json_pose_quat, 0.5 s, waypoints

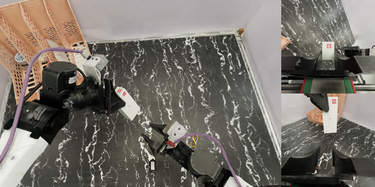R 270 -31 155, 70 70 -10, 70 -71 -3, 40. L 356 59 228, 41 -71 -57, -50 -70 51, 34. Camera 156 4 750, 38 -3 -92, -8 -100 0
{"right": {"position": [0.270, -0.031, 0.155], "rotation": [0.267, -0.690, -0.272, -0.615], "gripper": 0.040}, "left": {"position": [0.356, 0.059, 0.228], "rotation": [0.351, 0.872, -0.164, 0.299], "gripper": 0.034}}

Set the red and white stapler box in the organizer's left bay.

{"right": {"position": [0.246, -0.043, 0.126], "rotation": [0.229, -0.801, -0.214, -0.510], "gripper": 0.039}, "left": {"position": [0.389, 0.139, 0.221], "rotation": [0.269, 0.903, -0.108, 0.318], "gripper": 0.000}}
